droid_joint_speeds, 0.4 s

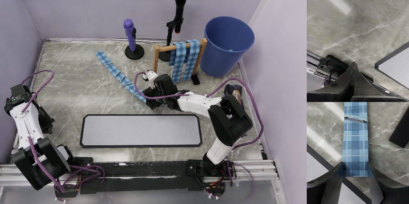R joints 38 96 51 0 -7 -2, 311 -38 57, 49 53 -70, 70 -72 -6, 44. L joints 34 61 44 -64 -2 -10, 124 390 92, 12 11 -99, 70 -72 0, 0. Camera -217 -6 980, 49 -4 -87, 1 -100 6

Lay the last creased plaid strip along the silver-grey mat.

[0.19, -0.15, 0.19, -0.14, -0.06, 0.06, 0.68, 0.00, 0.00, 0.00, 0.00, 0.00, 0.00, 1.00]
